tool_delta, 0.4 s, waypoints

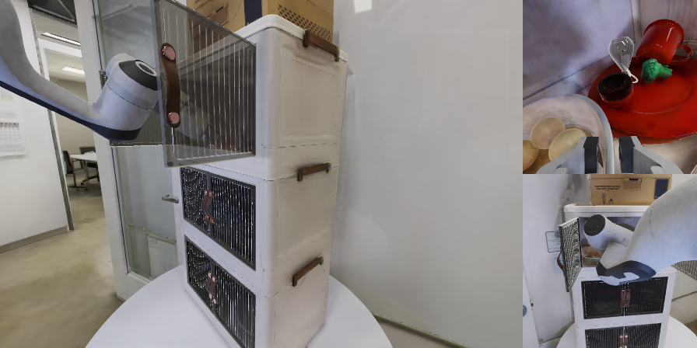R -137 11 632, 76 57 30, 17 27 -95, 17. Camera 629, 0 20 98, 100 -1 0

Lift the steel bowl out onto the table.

R503496508512485484503
